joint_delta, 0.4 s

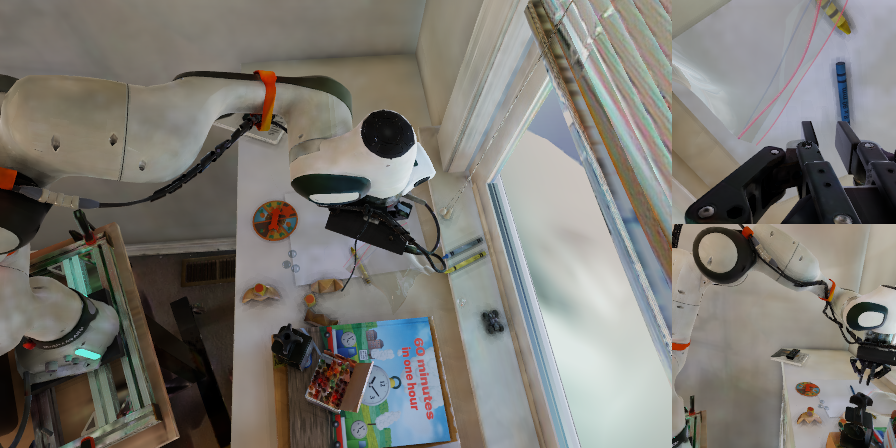R joints -10 19 -4 -98 14 122 -65, 661 -115 65, 11 15 -98, -69 72 3, 22. Camera 405 -465 850, 20 41 -89, 90 -43 1

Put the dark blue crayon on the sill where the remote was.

R501482514467503530442501
